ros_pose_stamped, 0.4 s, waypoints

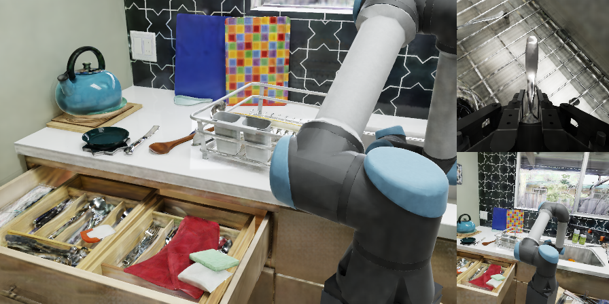R 137 -480 50, -48 7 -87, 16 99 0, 15. Camera -221 538 749, 68 -60 -43, -66 -75 0
pose: {position: {x: 0.1370, y: -0.4795, z: 0.0504}, orientation: {x: -0.077, y: -0.965, z: -0.018, w: 0.250}}
gripper: {position: 0.0147}

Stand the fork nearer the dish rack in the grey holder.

pose: {position: {x: 0.1778, y: -0.4379, z: 0.2105}, orientation: {x: -0.023, y: -0.991, z: -0.019, w: 0.132}}
gripper: {position: 0.0003}
